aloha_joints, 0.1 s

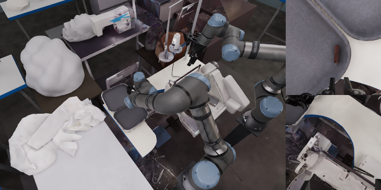R joints -56 -88 -98 -69 91 -1, 520 -111 448, 21 15 -97, 57 -82 -1, 87. L joints -88 -132 -92 -44 88 -40, 674 188 71, 2 -3 -100, 67 -74 3, 15. Camera 66 626 1201, 46 -35 -81, -62 -79 -1
[-1.539, -2.310, -1.610, -0.775, 1.543, -0.701, 0.18, -0.975, -1.533, -1.716, -1.205, 1.580, -0.011, 0.99]

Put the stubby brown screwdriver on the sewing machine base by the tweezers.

[-1.483, -2.306, -1.669, -0.657, 1.457, -0.632, 0.17, -0.975, -1.533, -1.716, -1.205, 1.580, -0.011, 1.00]
